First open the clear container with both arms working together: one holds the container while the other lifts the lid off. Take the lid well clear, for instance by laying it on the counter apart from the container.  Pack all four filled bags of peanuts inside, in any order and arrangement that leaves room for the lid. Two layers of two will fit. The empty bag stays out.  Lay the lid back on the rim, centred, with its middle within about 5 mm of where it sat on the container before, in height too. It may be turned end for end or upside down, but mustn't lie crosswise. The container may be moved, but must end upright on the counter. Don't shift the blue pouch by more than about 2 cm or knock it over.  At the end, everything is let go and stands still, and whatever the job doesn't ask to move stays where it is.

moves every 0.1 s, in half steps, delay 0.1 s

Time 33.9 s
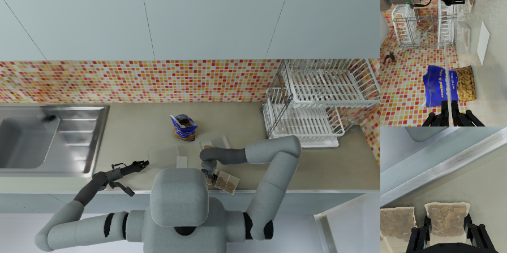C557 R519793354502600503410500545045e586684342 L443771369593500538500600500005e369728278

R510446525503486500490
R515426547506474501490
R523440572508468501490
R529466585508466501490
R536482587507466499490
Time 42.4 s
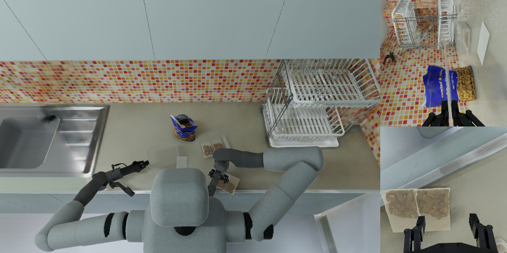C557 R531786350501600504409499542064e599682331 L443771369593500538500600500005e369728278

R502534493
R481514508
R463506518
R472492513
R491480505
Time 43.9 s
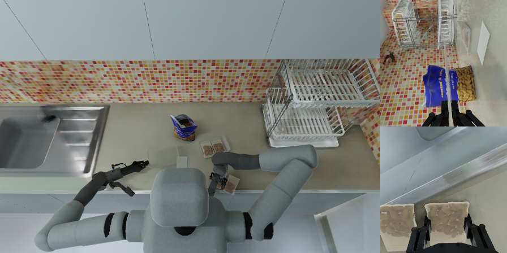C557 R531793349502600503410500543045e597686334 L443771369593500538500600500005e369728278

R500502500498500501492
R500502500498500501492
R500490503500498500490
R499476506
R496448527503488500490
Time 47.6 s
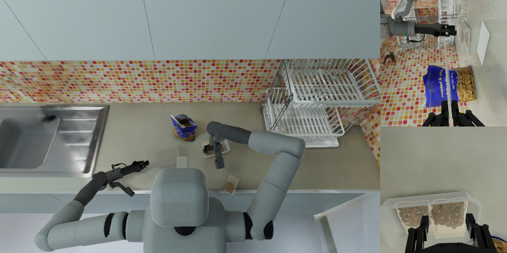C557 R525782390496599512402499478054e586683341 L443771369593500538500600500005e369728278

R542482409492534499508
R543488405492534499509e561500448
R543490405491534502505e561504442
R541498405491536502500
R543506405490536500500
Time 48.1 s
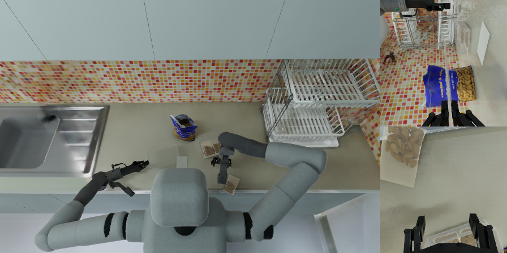C557 R536778364499600505401498513064e602682327 L443771369593500538500600500005e369728278

R541510402490536500500
R542512403491536502500
R532510422493528501500
R523506443494520502500
R510502471498510501500
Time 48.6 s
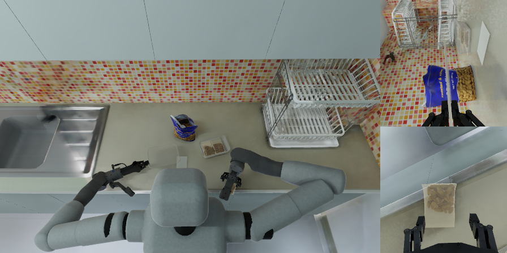C557 R546781344499600498409500541064e613686313 L443771369593500538500600500005e369728278

R504500489
hold
hold
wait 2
R500528500
R500558503
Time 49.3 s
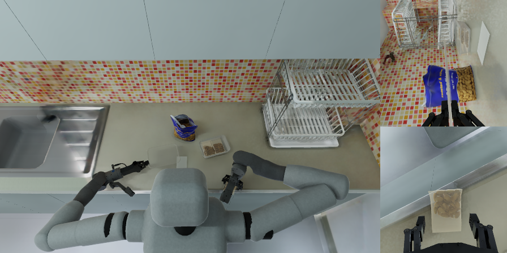C557 R547782340498600498411499545064e615688309 L443771369593500538500600500005e369728278

R502558496
R502542493
R500528497
R500520497e501522504
R502512499497500500472e503522500
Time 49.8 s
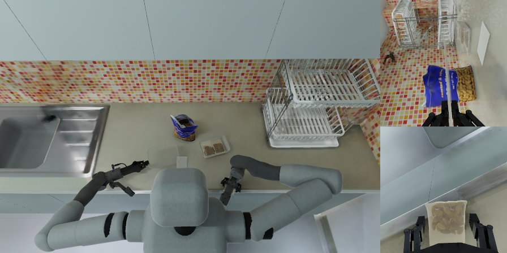C557 R547792340498600498410500545064e614690314 L443771369593500538500600500005e369728278

R499506498498500501472
R498502501500500500481
R500502500500500500492
R500502500500500500492
R500502500500500500492
R500490503
R498480504
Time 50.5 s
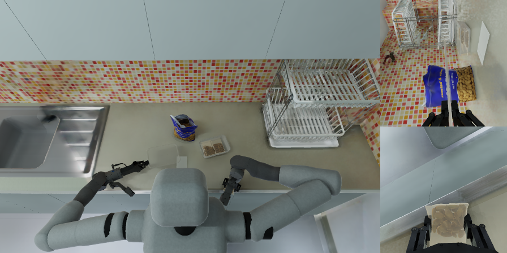C557 R547793340499600497410500544045e614692314 L443771369593500538500600500005e369728278

R496454527503488500490
R492434543503478500490
R488442574507474499490
R486460590508470501490
R485478595507468499490
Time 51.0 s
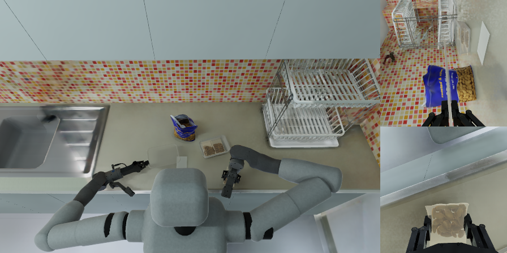C557 R545782350499600498404500529045e611687316 L443771369593500538500600500005e369728278

R485488598507468499490
R483492596506466501490e454476554
R483494596506466501490e454480551
R488494598506468498490
R485494595506468498490
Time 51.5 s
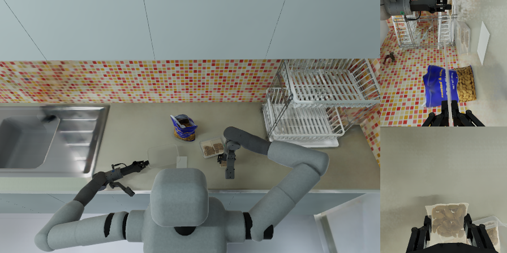C557 R541779374498600502400498498045e601683329 L443771369593500538500600500005e369728278

R482494595504466499490
R481494593506468501490
R487496573506476501490
R489498550503484500490
R492498525500492500490
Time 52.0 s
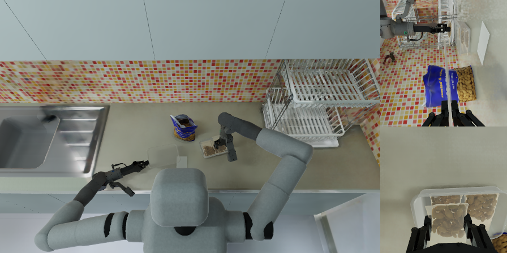C557 R538778395498600507404500471045e592685338 L443771369593500538500600500005e369728278

R495498507
R498500501
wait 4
R500526500500504500490
R501554502500508500490
R502554499500506500490
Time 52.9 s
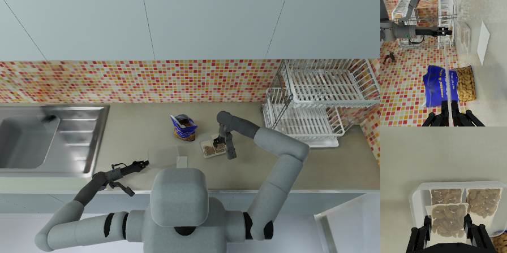C557 R537781398498600507404500471045e590687340 L443771369593500538500600500005e369728278

R503538497
R502518499497500500514
R502508499497500500509
R500504500500500500505
hold
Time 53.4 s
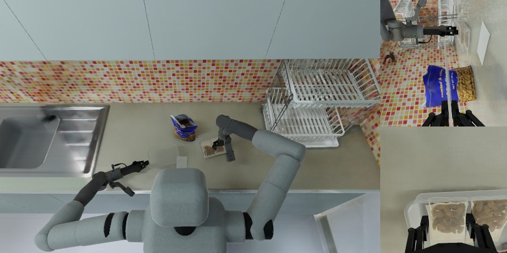C557 R538787398498600506404500472054e589690341 L443771369593500538500600500005e369728278

hold
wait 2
R500484497 L514502499
R499466498 L529502497
R481442508506500501500 L560502492
R462428513511500501500 L583502491498498501497
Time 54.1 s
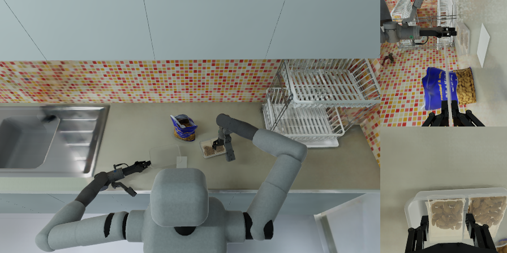C557 R537783397498600506404500473054e589689341 L447771369593501538499600500005e370729278

R459442513513500503491 L598500487
R466462512510498502491 L601500484
R484484506504498502481 L602498486500500500497
R493492504501500502485 L599496488
R498498501500500500478 L600496490
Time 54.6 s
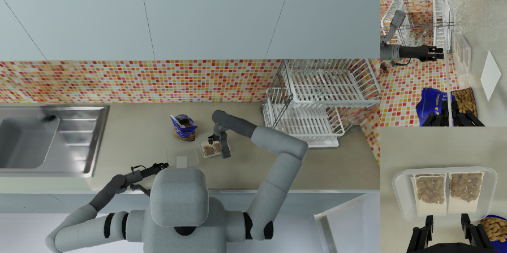C557 R530774399496599513404500472038e588683341 L471773367592504539496600499005e374738277

R500498503502500499485 L599500491500500500497
R500498503502500499481 L591500510
R501498502500500500487 L581500526500498500497
R500498500500500500485 L572504547
R500498500500500500492 L568506558
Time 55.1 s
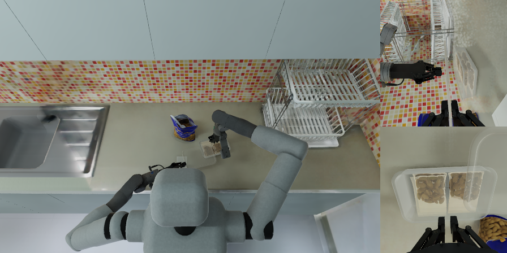C557 R530774399496599513404500472005e588683341 L493774370591505540495600498005e385753280

L566508565
L565508563501500502497
L562508560
L561506559498500501497
L547506544
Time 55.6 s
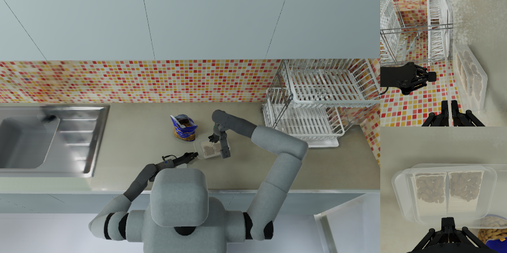C557 R530773400496599513404500472000e588683341 L509777385591506541494600498005e399764293

Re494490499 L533502530
Re494490499 L516502513
L507500502
hold
hold
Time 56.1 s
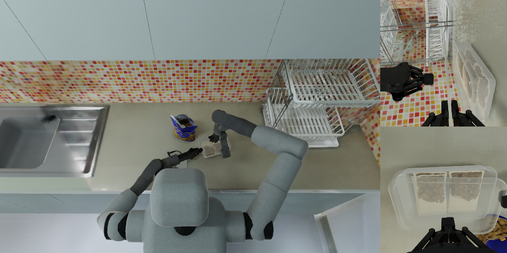C557 R530773400496599513404500472000e587682341 L514778391591507541494600498005e405766299

hold
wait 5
R498504501 L502510496500496500497
R498510501 L502522493500494500497
R500518500 L504524492
R502524499 L500522497
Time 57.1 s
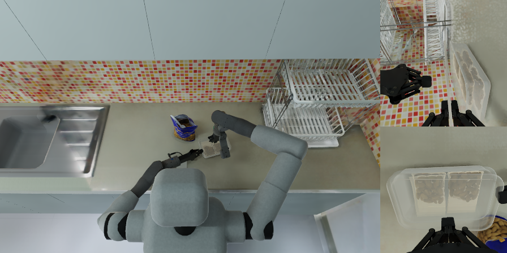C557 R529774400496599513404500472000e587683341 L515780390590507543493600498005e406767298

R502526499 L498508501500500500514
R502528499 L500498500500500500512
R503524500 L489494493500500500509
R503522500 L477498491
R501518502 L468502490
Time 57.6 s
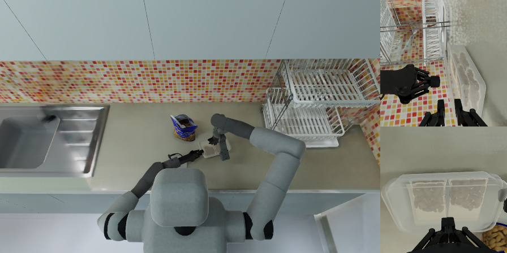C557 R529780400496599513404500472000e587685342 L514781389590507542494600498015e405766297

R502518499 L467500488
R502518499 L461488478500498500509
R502518499 L456478472500498500509
R503512500 L471486480500500500506
R503510500 L476486483500500500515
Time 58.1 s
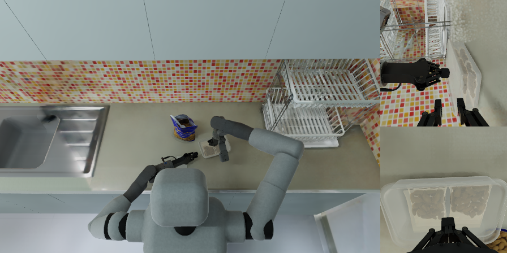C557 R529784399496599513404500472000e586687342 L506779384590507543494600498023e398763291

R501508502 L476480481500500500514
R501508502 L476482481501498502509
R503508500 L480486485
R503506500 L485490489
R503506500 L486490493500500500508
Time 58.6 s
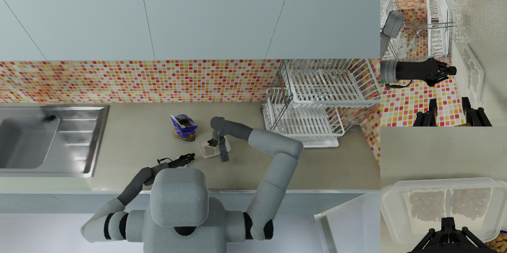C557 R529785400496599513404500472000e586688343 L501775379590507543493600498037e392760287

R503504500 L486492493500500500508
L486492493500500500505
L489492493
L489492493
L489492493
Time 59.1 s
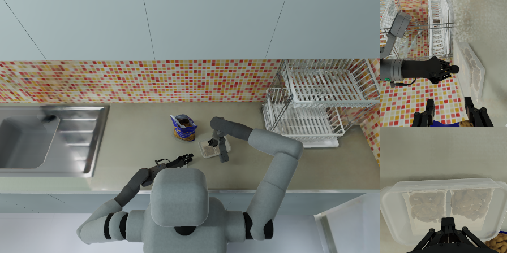C557 R529786400496599513404499472000e586688343 L499773377590507542493600498045e390758286

L492494496
L494496499
L497498503
L497498503
L497498503
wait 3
R500490500 L500500500500498500528
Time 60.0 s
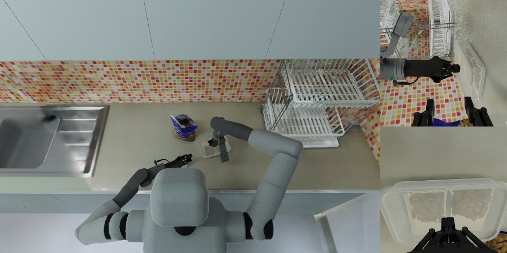C557 R529786400496599513404499472000e586688343 L498772377590507543493600498045e389757285

R500480500 L500500500500500500528
R500460500500500500540 L502500499500500500519
R498444501500500500540
R498430504503500500540
R495426504503500500540
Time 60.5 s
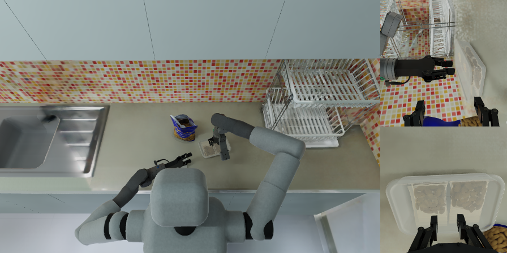C557 R530778399497599512404500473035e586684342 L498772377590507543494600498072e389757285

R495436504503500500531
R497448505503498500518
R497470503501498502506
R497486503
R498494501
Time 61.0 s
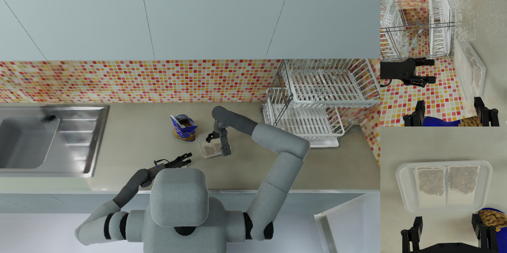C557 R530767400497599513404500473072e587679340 L498772377590507543493600498072e389757285

R497494500
R497494500
R498496501
hold
hold
hold
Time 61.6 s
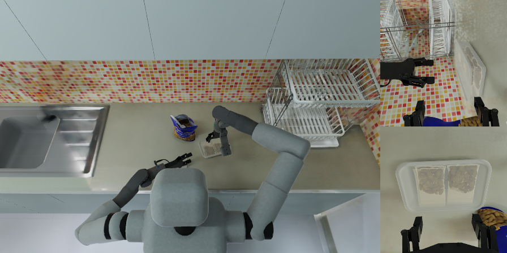C557 R530767400496599513404500473072e587678339 L498772377590507543494600498072e389757285

hold
hold
hold
hold
hold
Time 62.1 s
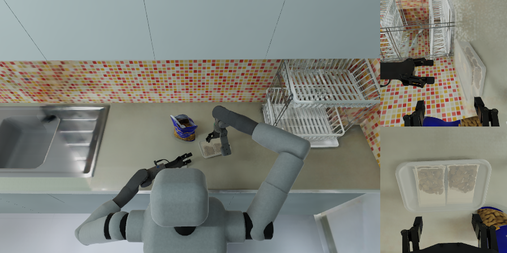C557 R530767400496599513404500473072e587678339 L498772377590507543494600498072e389757285

hold
hold
hold
hold
hold
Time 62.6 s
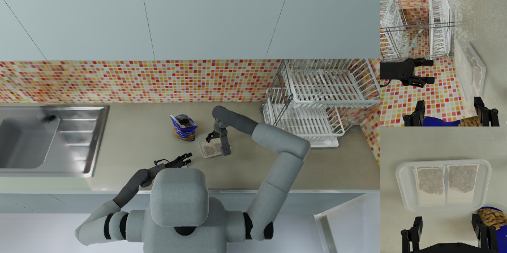C557 R530767400496599513404500473072e587678339 L498772377590507543494600498072e389757285

done
